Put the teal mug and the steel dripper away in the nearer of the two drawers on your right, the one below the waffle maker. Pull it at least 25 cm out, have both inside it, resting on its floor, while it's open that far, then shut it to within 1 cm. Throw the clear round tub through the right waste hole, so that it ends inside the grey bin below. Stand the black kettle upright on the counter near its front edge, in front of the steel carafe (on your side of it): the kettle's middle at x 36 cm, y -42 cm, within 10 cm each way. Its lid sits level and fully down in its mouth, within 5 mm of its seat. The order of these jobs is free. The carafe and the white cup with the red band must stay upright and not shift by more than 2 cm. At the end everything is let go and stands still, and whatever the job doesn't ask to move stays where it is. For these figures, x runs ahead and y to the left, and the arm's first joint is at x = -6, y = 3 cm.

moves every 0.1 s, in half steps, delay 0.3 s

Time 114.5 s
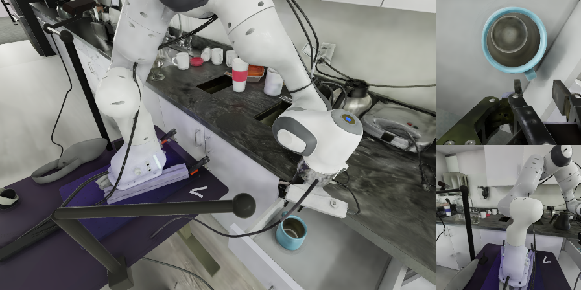C542 R561648342492600506407491535039e488511393

R424448569507512517500
R420448574507512517500
R415446580508514519500
R424452566506512515500
R424452569506512515500
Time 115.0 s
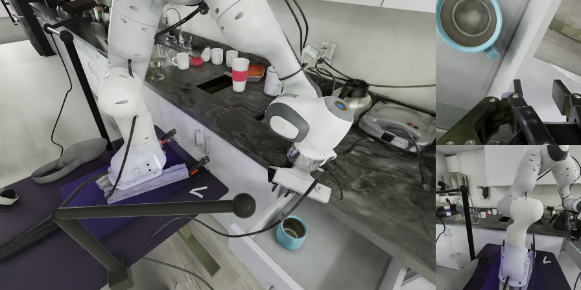C542 R552643353485598511409482539039e481505394

R419452572507512517500
R413450578508512519500
R426454565506510515500
R424454566506510515500
R420452571507510517500
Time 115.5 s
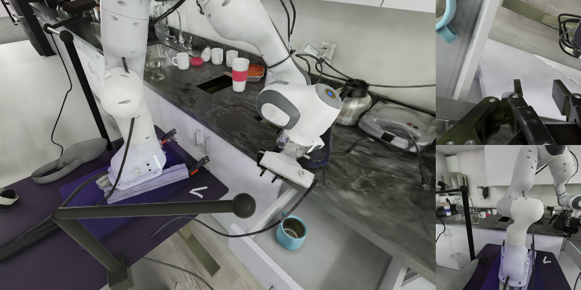C542 R543639365479596516413474542039e473500395

R413452578507512520500
R426458565504510517500
R427458569503508515500
R424456573504508517500
R419456582504508517500
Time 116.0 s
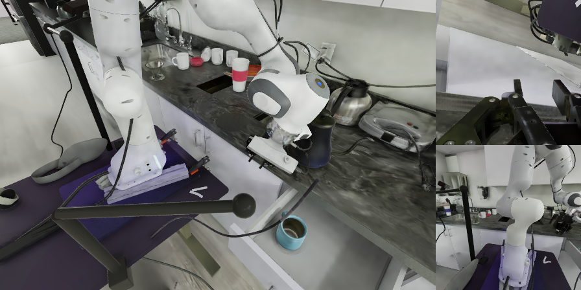C542 R534634377474594522417467544039e465496394

R430460567503506515500
R429462570502506513500
R427462574503504515500
R424462583502504516500
R434466569500502514500
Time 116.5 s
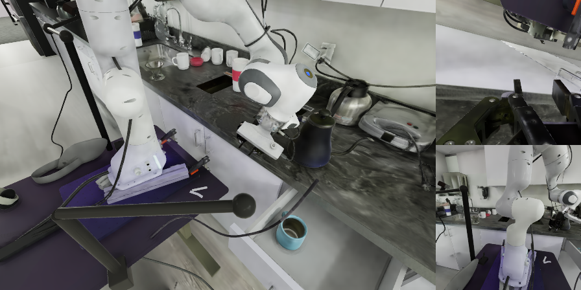C542 R526629389469592526420460545039e456493393

R436468572498500514500
R437472577495498513500
R434474586495496513500
R441476569494498512500
R439478570492496513500
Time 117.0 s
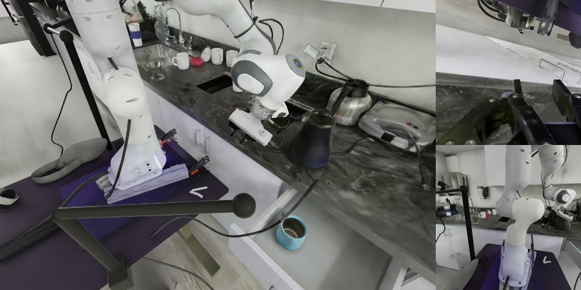C542 R519626402465590528422456544039e450491392

R439480573491496511500
R435482581489494513500
R441482566491496511500
R440482567491498511495
R438482568491498511495
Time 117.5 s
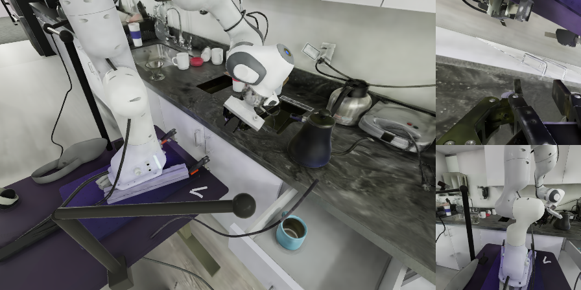C542 R513625416461589524421454541039e446490393

R433482579492498513500
R440482567494500512500
R437482567494502512500
R434480569494502512500
R428480575494502512500
